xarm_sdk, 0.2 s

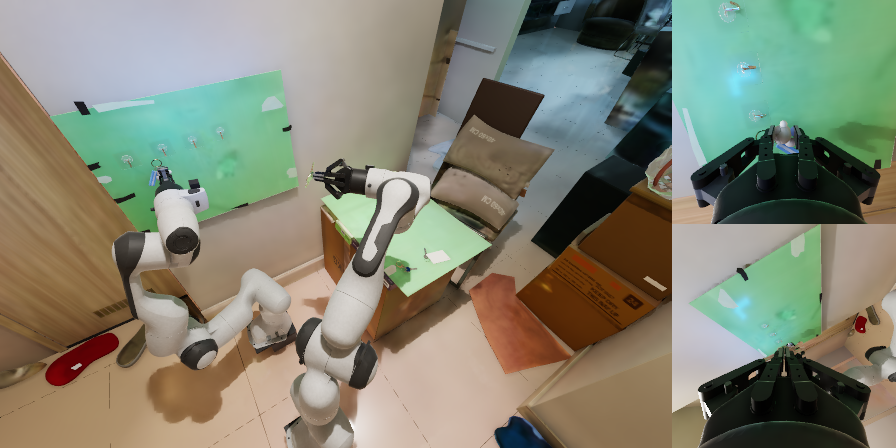R 264 204 999, -66 74 -7, -31 -37 -88, 3. L -148 448 1000, -1 100 -5, -14 -5 -99, 30. Camera -40 -421 1512, 35 60 -72, 86 -50 0
right.set_servo_cartesian([263.6, 204.2, 998.6, -94.8, 28.6, 39.4])
right.set_gripper_position(25)
left.set_servo_cartesian([-147.7, 448.4, 999.8, -92.7, 8.1, 0.1])
left.set_gripper_position(298)

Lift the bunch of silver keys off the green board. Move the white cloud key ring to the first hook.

right.set_servo_cartesian([246.7, 200.4, 1008.1, -93.7, 27.0, 39.5])
right.set_gripper_position(1)
left.set_servo_cartesian([-208.9, 446.1, 994.1, -93.2, 8.9, -0.8])
left.set_gripper_position(0)
